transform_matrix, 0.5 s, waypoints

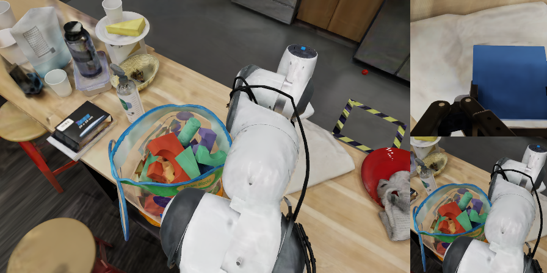R 722 -3 105, -3 0 -100, 100 9 -3, 66. Camera 147 -10 882, 50 22 -83, 41 -91 0
matrix: -0.094 0.995 -0.028 0.722 0.996 0.094 0.003 -0.003 0.006 -0.028 -1.000 0.105; gripper: 0.066

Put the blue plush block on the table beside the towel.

matrix: -0.124 0.991 -0.043 0.710 0.992 0.125 0.032 -0.008 0.037 -0.039 -0.999 0.123; gripper: 0.026
